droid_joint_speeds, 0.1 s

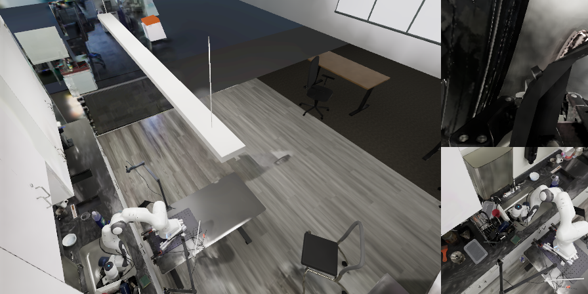R joints -22 67 25 -106 -71 168 10, 555 145 14, 13 18 -98, -73 68 3, 26. Camera 81 1093 2381, -38 -58 -72, -84 54 0

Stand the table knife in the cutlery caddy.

[-0.04, 0.01, 0.05, 0.00, 0.07, -0.06, -0.06, 0.77]
